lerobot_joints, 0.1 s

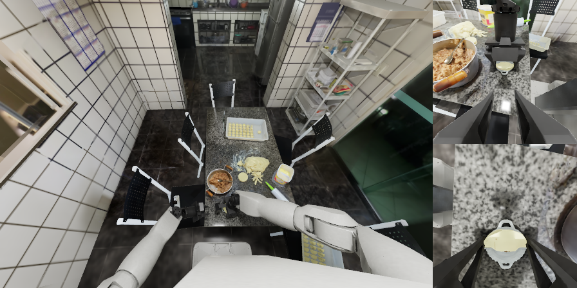R joints -30 -23 89 62 4 -21 33, 367 -19 23, -5 24 -97, 98 20 0, 72. L joints -9 26 -27 -69 -5 -20 46, 340 113 95, 18 -83 -52, -98 -21 0, 40. Torso joints -30. Base. Camera 159 61 1050, 59 0 -80, 0 -100 1
{"right_j1.pos": -30.3, "right_j2.pos": -23.0, "right_j3.pos": 89.4, "right_j4.pos": 61.8, "right_j5.pos": 3.6, "right_j6.pos": -21.2, "right_j7.pos": 33.5, "right_grip.pos": 80, "left_j1.pos": -8.7, "left_j2.pos": 26.0, "left_j3.pos": -26.8, "left_j4.pos": -69.1, "left_j5.pos": -5.2, "left_j6.pos": -19.7, "left_j7.pos": 46.5, "left_grip.pos": 44, "t1.pos": -30.0, "forward.pos": 0.0, "left.pos": 0.0, "turn_left.pos": 0.0}

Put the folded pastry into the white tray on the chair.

{"right_j1.pos": -30.3, "right_j2.pos": -23.0, "right_j3.pos": 89.4, "right_j4.pos": 61.8, "right_j5.pos": 3.6, "right_j6.pos": -21.2, "right_j7.pos": 33.5, "right_grip.pos": 75, "left_j1.pos": -8.7, "left_j2.pos": 26.0, "left_j3.pos": -26.8, "left_j4.pos": -69.1, "left_j5.pos": -5.2, "left_j6.pos": -19.7, "left_j7.pos": 46.5, "left_grip.pos": 44, "t1.pos": -30.0, "forward.pos": 0.0, "left.pos": 0.0, "turn_left.pos": 0.0}
